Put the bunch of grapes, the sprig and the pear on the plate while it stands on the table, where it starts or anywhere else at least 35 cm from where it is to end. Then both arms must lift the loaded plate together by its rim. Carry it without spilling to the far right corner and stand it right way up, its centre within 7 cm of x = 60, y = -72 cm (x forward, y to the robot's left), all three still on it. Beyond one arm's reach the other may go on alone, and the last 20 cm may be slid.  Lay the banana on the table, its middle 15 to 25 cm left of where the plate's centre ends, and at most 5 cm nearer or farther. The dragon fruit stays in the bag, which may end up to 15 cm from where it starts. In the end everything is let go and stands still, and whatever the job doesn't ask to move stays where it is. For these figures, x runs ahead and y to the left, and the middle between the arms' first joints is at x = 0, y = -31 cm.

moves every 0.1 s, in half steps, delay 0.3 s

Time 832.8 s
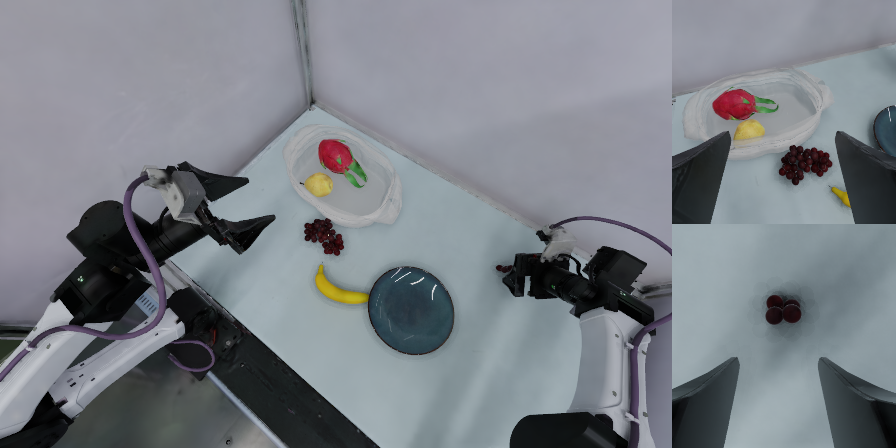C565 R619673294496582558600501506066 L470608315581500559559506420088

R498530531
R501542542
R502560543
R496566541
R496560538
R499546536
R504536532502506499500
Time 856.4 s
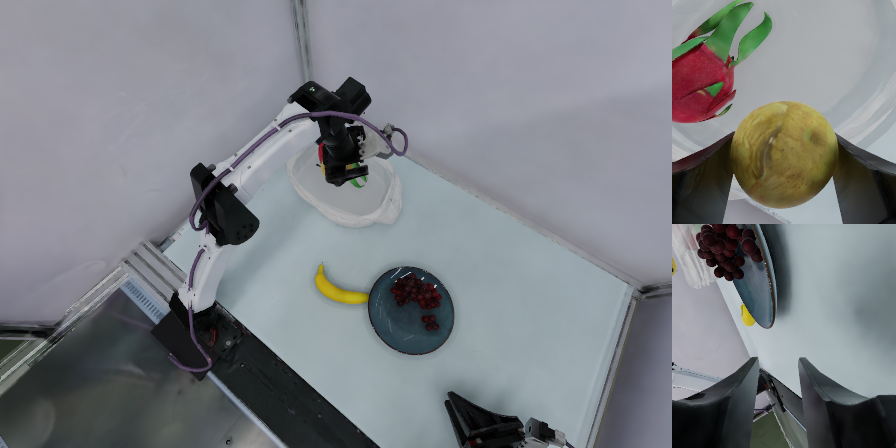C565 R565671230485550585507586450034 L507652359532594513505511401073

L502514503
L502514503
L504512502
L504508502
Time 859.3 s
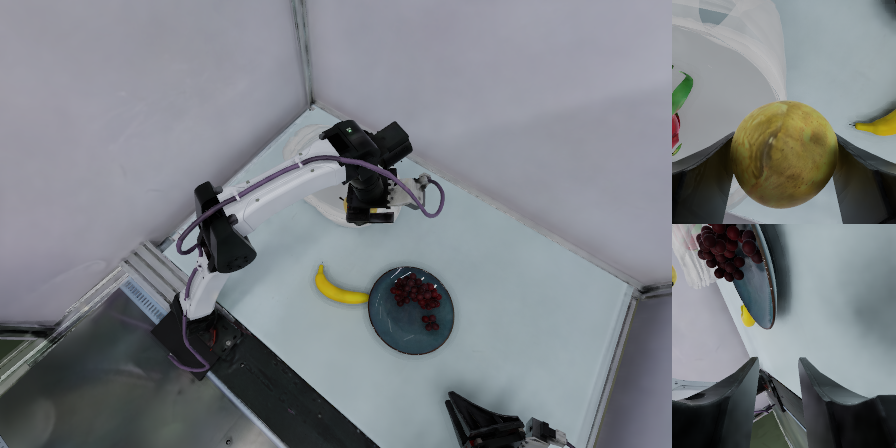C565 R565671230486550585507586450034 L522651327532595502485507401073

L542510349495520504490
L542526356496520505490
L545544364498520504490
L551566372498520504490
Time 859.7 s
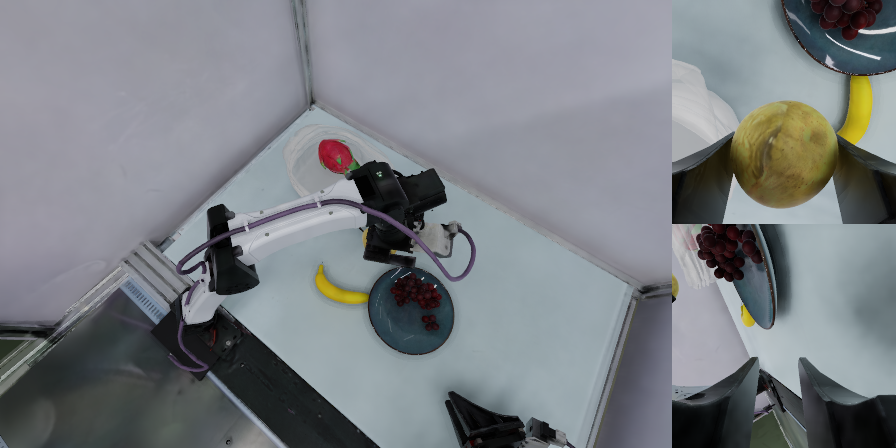C565 R565671230486550585507586450034 L532651303531595495471505404073

L555580376497520502490
L548586391497518502490
L544584405497516502490
L534580425497512502490
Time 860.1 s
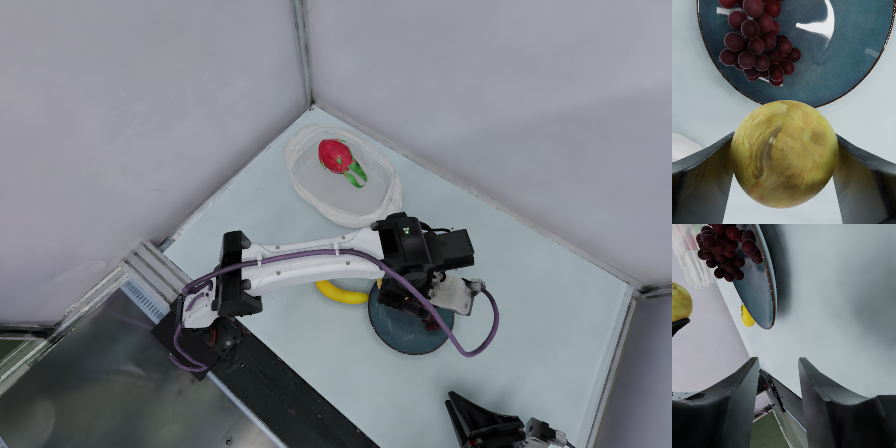C565 R565671230486550585507586450034 L539655281529595490459503409073

L526580441497510502490
L516576461497506502490
L508578474
L500570483
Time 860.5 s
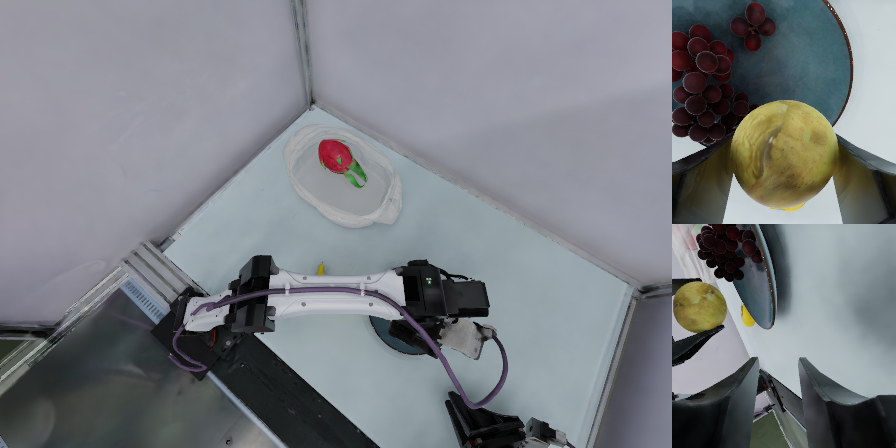C565 R565671230486550585507586450034 L545666268527595487451502413073

L499562486
L499546486
L498534487
L495528486
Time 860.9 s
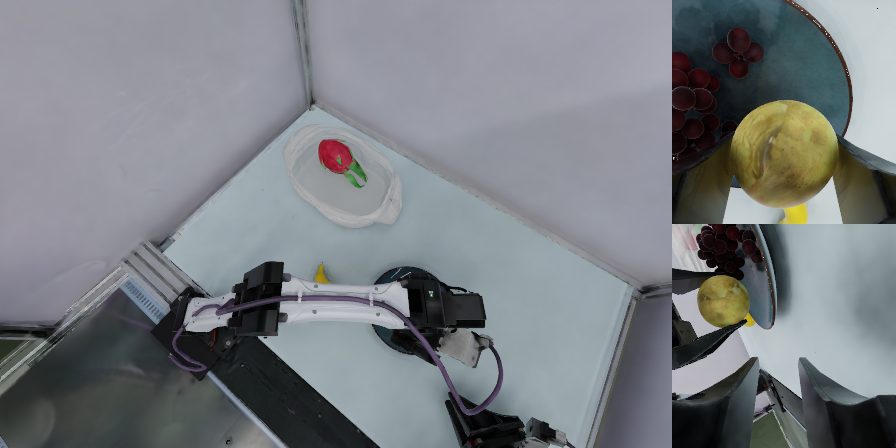C565 R565671230486550585507586450034 L547674265527595486450501413073

L489528486
L488530487499502506490
L485530486499502506490
L486524488499502506516
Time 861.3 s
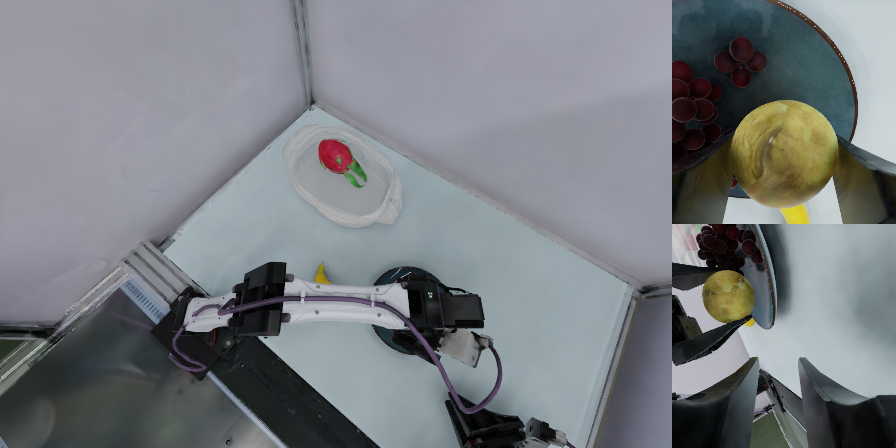C565 R565671230486550585507586450034 L548675265529595486450502413073

L496508491500502503516
L504496495499500498515
L503494500
L504494502
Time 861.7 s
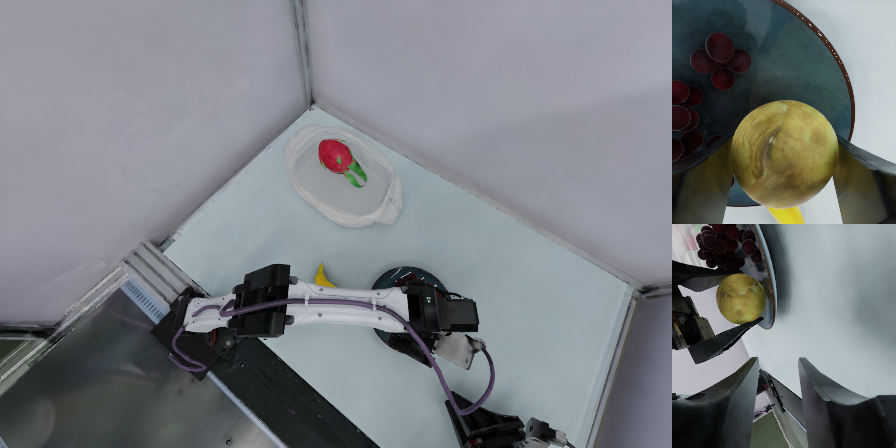C565 R565671230486550585507586450034 L546679264526595485449501414079

L502496503
L502496503
L502496503
L502494503
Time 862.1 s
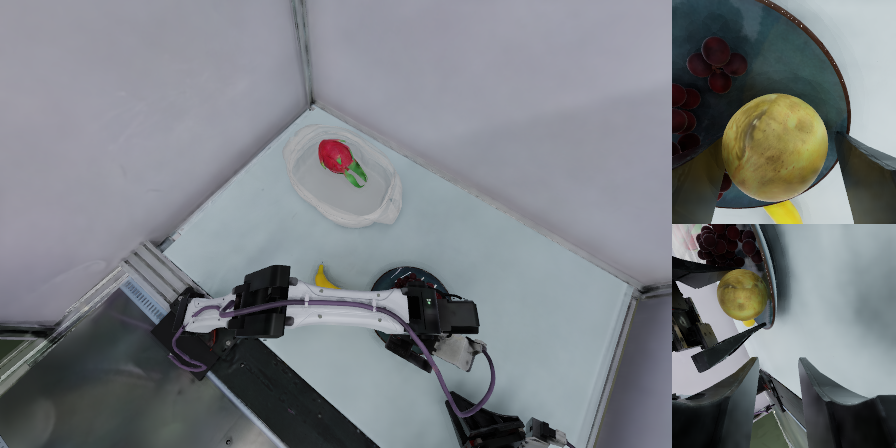C565 R565671230486550585507586450034 L546679263526595485449500414087

L501496502
L501496502
L503496500
L503496500
L503496500
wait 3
R496498525500488500500 L488470504
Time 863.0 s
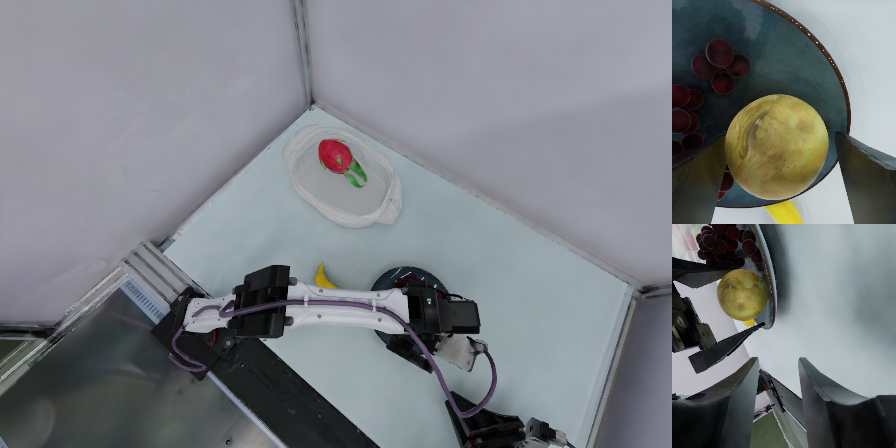C565 R565671230486550585507586450034 L547679263527595485449501414087

R494496552502478499500 L480440510
R493494578502468496500 L467424512510508493495
R498492587504468495500 L457412512520518483495
R505490576504476495500 L445420514536530468487
R507492562505482496500 L448428517552540453490
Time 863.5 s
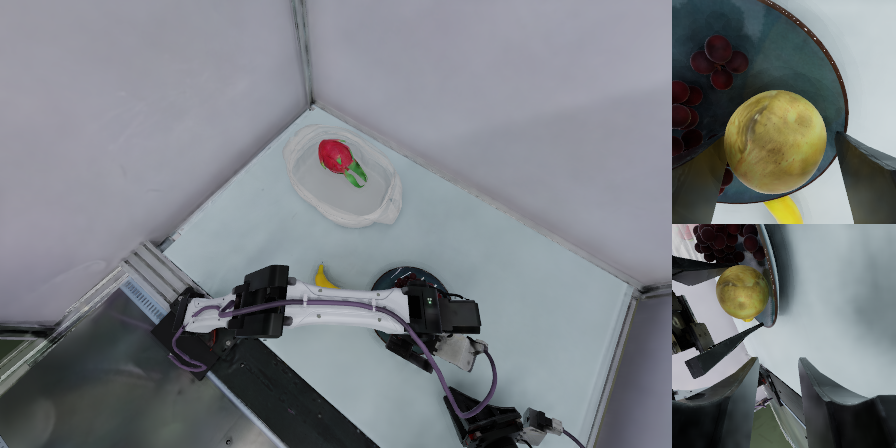C565 R564671233478551583511586450034 L546677263526595485449500414087

R505494536503492498500 L458448511562546443483
R503498520 L473460510569548436489
R500498507 L483470518572544433482
R500498507 L484472525574538429489
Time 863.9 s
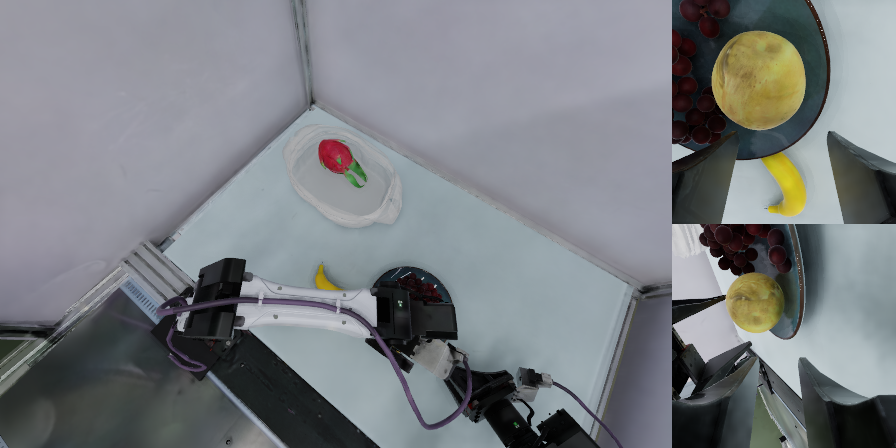C565 R564670244467550580520586454034 L534670264532594493440515421073

R499498506 L484472525576532425480
R499498506 L481472524578528424487
R501498504 L484468522570520427483
L488464521563512430491
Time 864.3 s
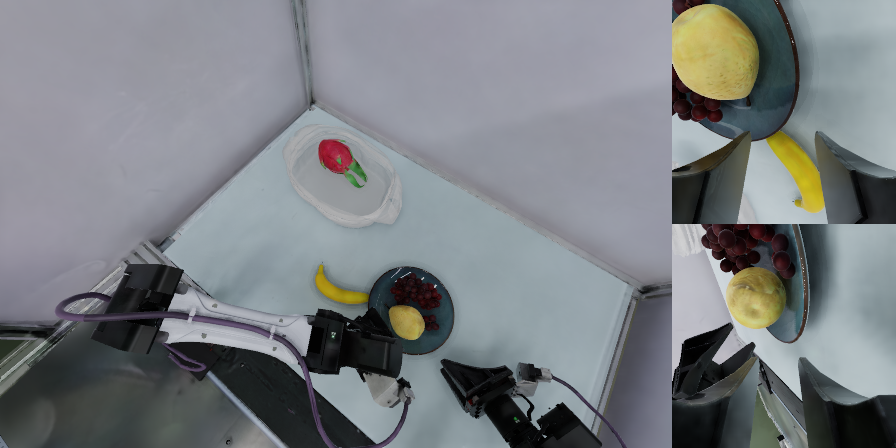C565 R564670245466550580521587455034 L523672263553585508430549447053

L506452521542502443494
L514442519526496455500
L522440516515492466500
L512456516510492477500
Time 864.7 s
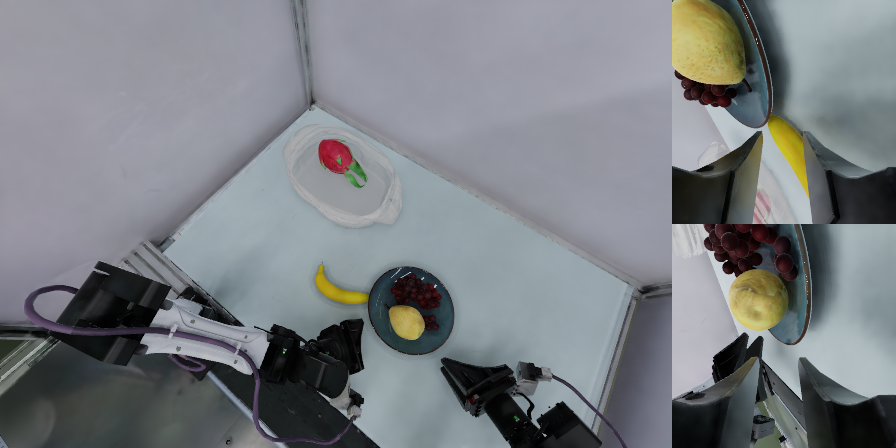C565 R564670246467550580520587455034 L516677264573566520438575478034

L501470514509494486500
L495478514507494490500
L494484512507496492500
L493490508504496495500
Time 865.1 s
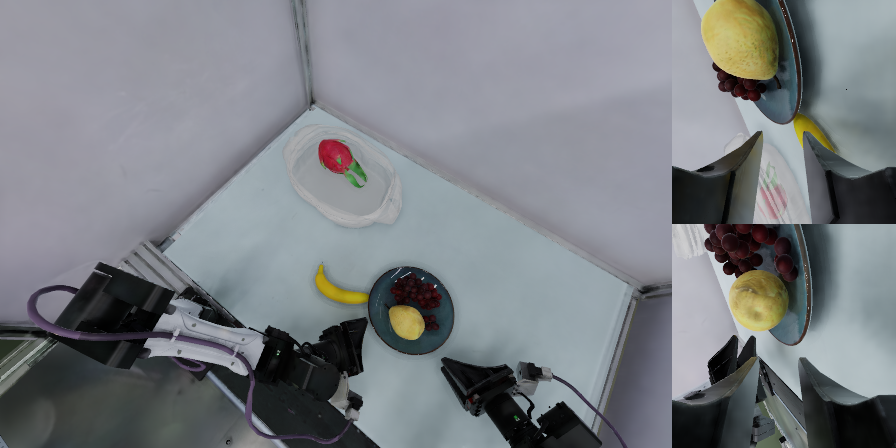C565 R564670246467550580520587455034 L519672265581554524448584483034

L495494504
L497498500
L497500500
hold
